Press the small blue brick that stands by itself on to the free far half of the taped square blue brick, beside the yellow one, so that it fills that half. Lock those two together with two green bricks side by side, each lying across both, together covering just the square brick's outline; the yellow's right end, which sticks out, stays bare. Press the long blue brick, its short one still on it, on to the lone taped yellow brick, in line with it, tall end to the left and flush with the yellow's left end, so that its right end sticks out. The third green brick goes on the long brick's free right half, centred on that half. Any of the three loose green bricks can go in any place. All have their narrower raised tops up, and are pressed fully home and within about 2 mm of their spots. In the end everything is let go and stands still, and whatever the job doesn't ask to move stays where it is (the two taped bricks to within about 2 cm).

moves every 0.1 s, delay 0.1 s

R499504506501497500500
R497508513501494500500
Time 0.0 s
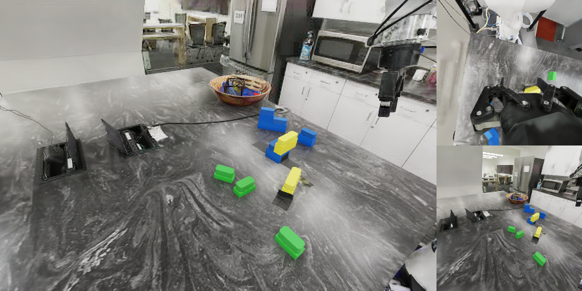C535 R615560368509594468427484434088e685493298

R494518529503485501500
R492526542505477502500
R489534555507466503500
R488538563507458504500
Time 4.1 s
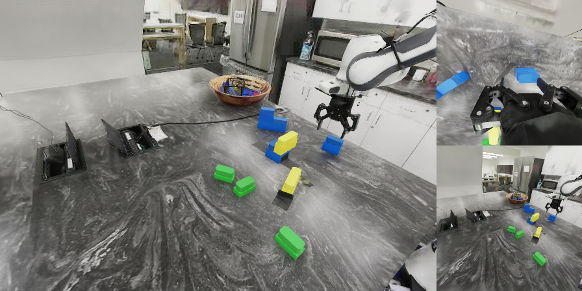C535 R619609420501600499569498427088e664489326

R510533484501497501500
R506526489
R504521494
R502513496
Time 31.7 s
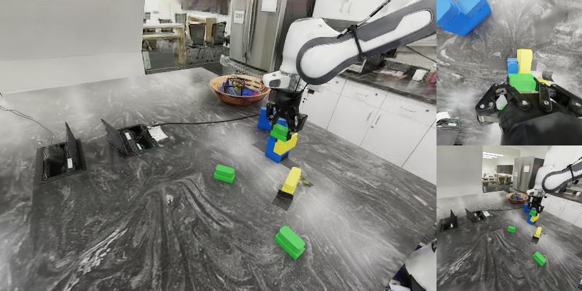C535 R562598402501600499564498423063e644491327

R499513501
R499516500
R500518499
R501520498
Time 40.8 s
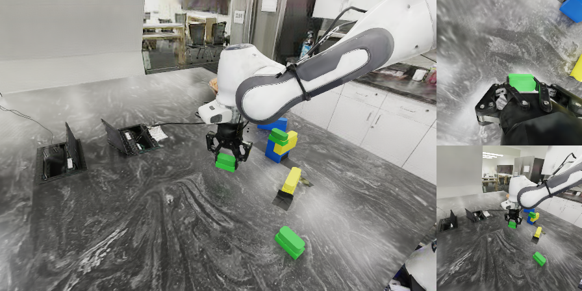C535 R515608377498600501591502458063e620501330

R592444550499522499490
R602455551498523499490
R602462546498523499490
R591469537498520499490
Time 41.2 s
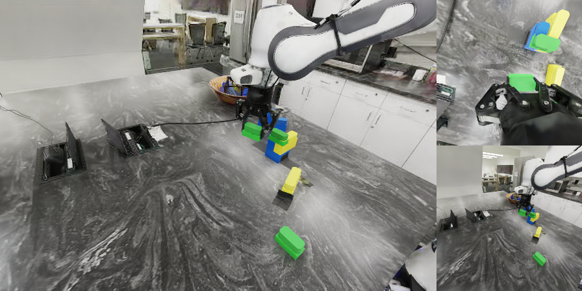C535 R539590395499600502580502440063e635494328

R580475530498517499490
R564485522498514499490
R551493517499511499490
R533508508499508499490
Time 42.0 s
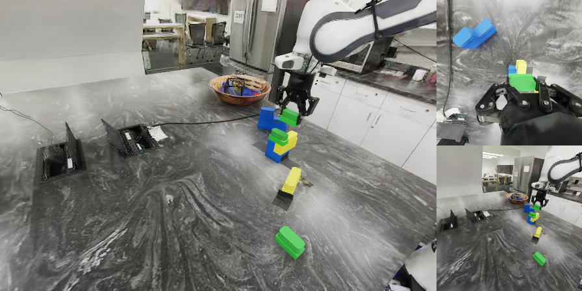C535 R570588409500600501564501423063e650490325

R498527501
R497516502
R497508502
R497503502
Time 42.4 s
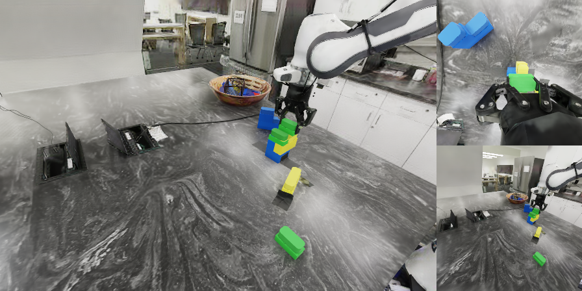C535 R570595408500600501564500423063e649490326

R497501502
R497501502
R497501502
R497501501
R497501500
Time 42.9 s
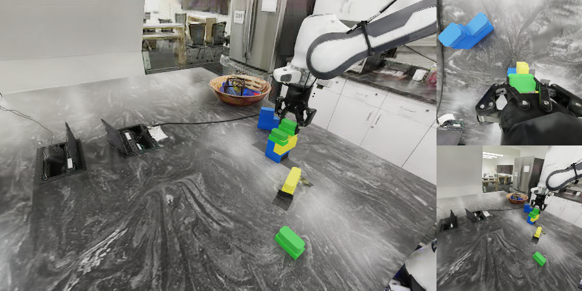C535 R570596409500600501564501423063e649490326

R496501499
R496501499
R497500499
R498500500
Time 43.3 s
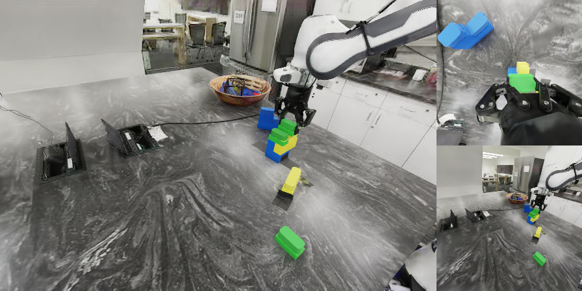C535 R570596409499600501564501423063e648490326

hold
hold
hold
hold
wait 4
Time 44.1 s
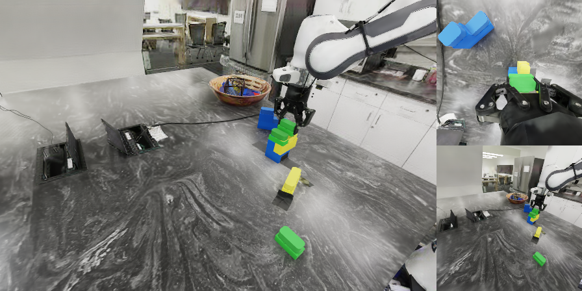C535 R569596409499600500563501423063e648490326

hold
R499500499
R498501498
R497502498499499499490
R496502498
R497503498
R499504498
R500504498
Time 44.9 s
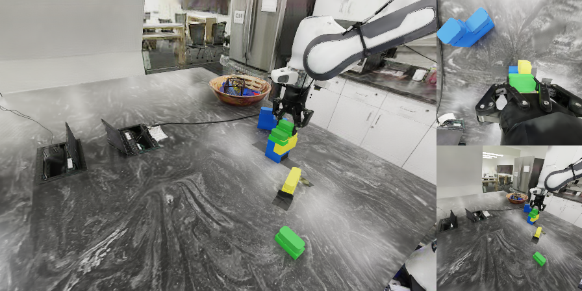C535 R568597408500600500564500423063e647490327

R500504499
R500504498
R500504497
R499505497
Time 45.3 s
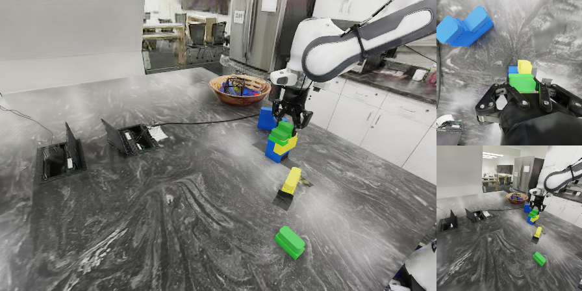C535 R568598408500600500564500423063e646491327

R500505497
R500507498
R500508498
R500510499
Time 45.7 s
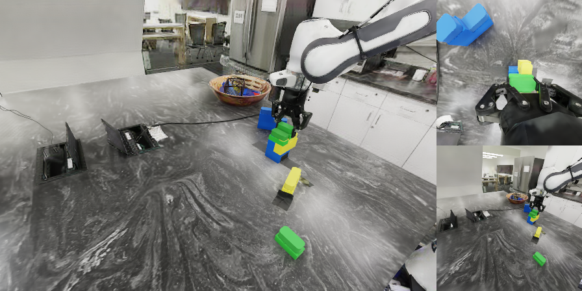C535 R568599408500600499564499423063e646491328

R501512499
R502515498
R502518498
R502518498
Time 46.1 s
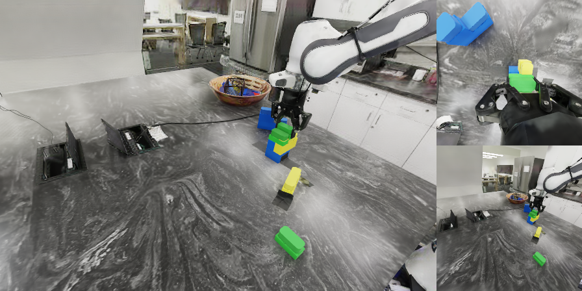C535 R568600408500600499564499423063e645491328

R503515498
R502508499
R501502499
hold
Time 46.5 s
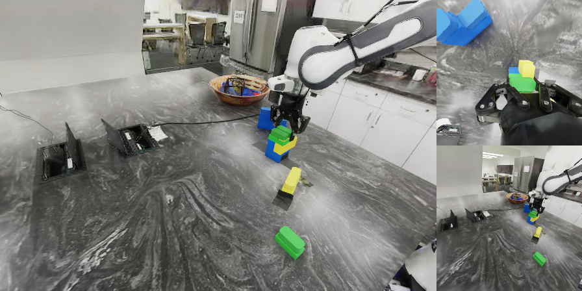C535 R568603408500600499564499423063e644491329

hold
hold
hold
hold
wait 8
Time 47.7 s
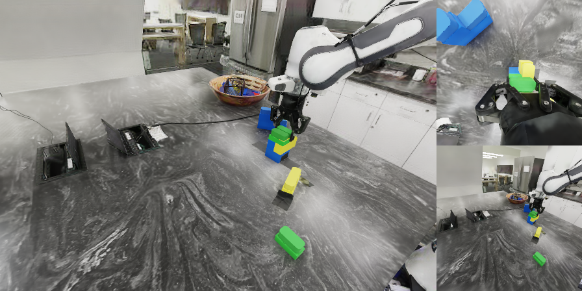C535 R568603408500600500564500423063e645491328

hold
hold
hold
R501500499500499499518
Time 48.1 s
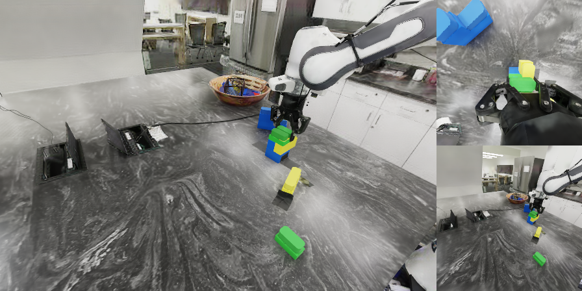C535 R568603408500600500564500423063e645491328

R501500499500499499518
R501493499500500499518
R500485500500500499512
R500466507
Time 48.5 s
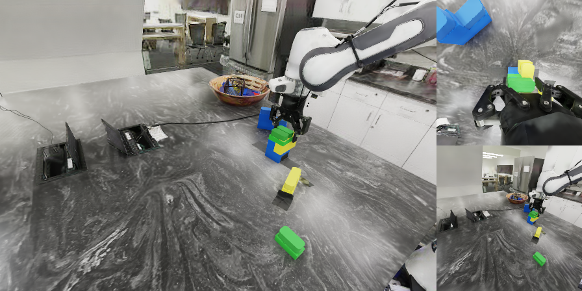C535 R568603407500600500565500424079e645491328

R501450512
R503447531500511499500
R506450549501522499500
R509468565500535499500
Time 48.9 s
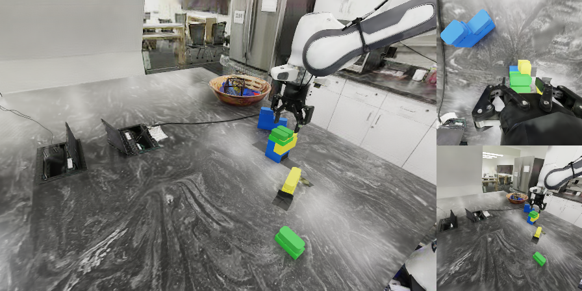C535 R568593411499600500561500421081e647491328

R509486574500544498500
R506500578499549497500
R502508580498551496500
R499510577498548496500
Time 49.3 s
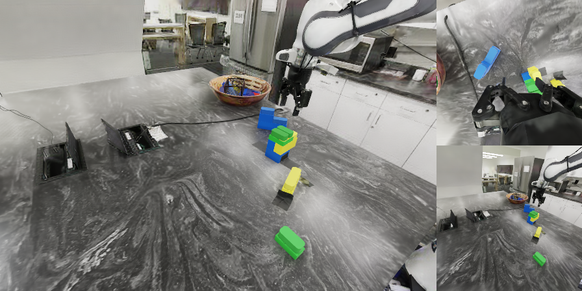C535 R574587429497600501524501403081e643493334

R498509574499543497500
R497509563499534497500
R496509554499526497500
R495508537499516497500
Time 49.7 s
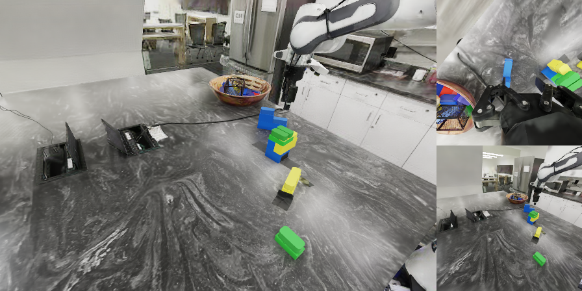C535 R576591448498600500484500401081e635499344

R494508525500510497500
R494504515500506497500
R494500510500504497500
R495496508500503497500
